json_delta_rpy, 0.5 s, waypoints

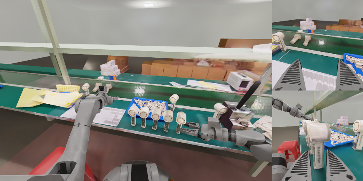R 285 -282 58, 52 82 -24, 84 -54 0, 55. L 513 221 145, 90 -2 -44, -2 -100 2, 119. Base. Camera -240 26 605, 89 -2 -46, -2 -100 0

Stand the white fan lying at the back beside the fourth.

{"right": {"position": {"x": -23.9, "y": -37.0, "z": 26.4}, "rotation": {"roll": -0.1, "pitch": -0.1, "yaw": -0.1}, "grip": 0.47}, "base": {"forward": 0.3, "left": 0.1, "turn_left": 0.0}}
